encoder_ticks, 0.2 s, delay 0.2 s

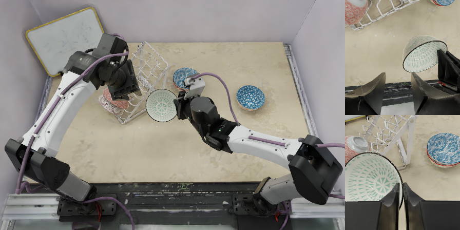R joints 49 81 46 19 22 16, 319 -9 195, 86 44 -27, 40 -90 -17, 5. L joints -25 88 98 -70 1 -41, 301 137 264, 43 -23 -87, 19 -92 33, 39. Camera -165 15 963, 48 -1 -87, 0 -100 1
2611,2972,2569,2269,2300,2234,5,1759,3048,3165,1251,2059,1584,39

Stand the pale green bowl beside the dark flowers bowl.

2661,2937,2524,2369,2251,1980,0,1870,3141,3204,1240,2300,1670,53
